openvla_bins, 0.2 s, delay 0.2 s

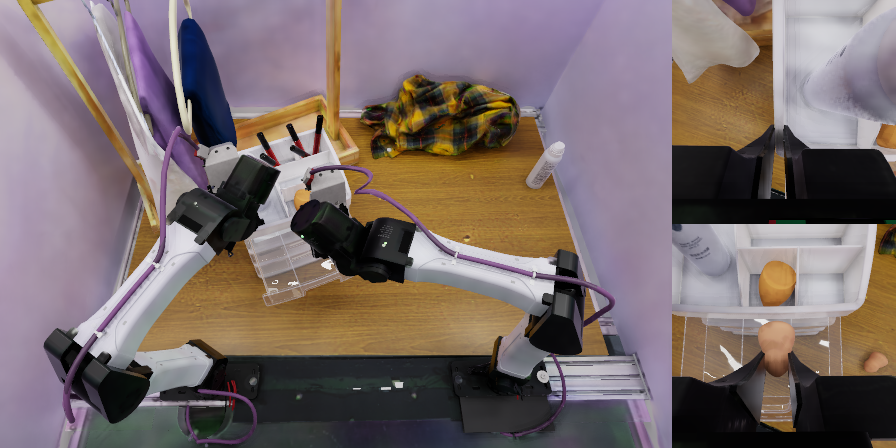R -32 9 817, -34 -39 86, 92 -33 22, 22. L -191 -12 831, -27 -23 94, 93 -33 19, 8. Camera 958, 0 -50 -87

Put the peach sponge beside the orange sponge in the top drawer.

130 136 141 127 130 127 47 128 128 128 128 128 128 0
